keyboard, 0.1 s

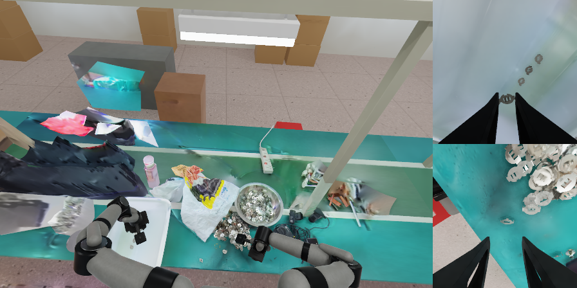R 226 1117 359, 1 100 -3, 43 2 90, 41. L -336 1048 447, 0 100 0, -89 0 -45, 20. Camera 1170, 2 71 70, 100 -3 0

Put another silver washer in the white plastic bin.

R> d1 f2 s3 L> a1 f1 x11
